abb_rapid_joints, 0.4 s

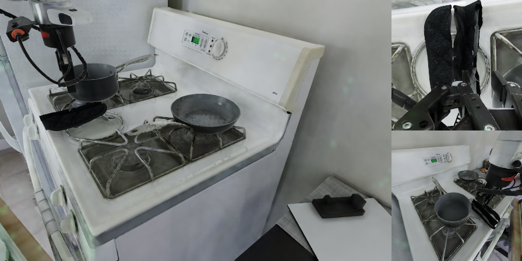R joints -5 -19 35 -148 14 132 41, 367 212 127, 0 0 -100, 38 93 0, 34. Camera 68 -461 420, 68 50 -55, 62 -78 6
MoveAbsJ [-4.6,-19.2,34.6,-147.5,13.9,131.6,40.8], vmax, fine, tool0;
g_MoveTo 34.2;

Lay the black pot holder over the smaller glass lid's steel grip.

MoveAbsJ [-3.4,-17.4,34.6,-151.4,16.8,138.8,38.7], vmax, fine, tool0;
g_MoveTo 25.6;
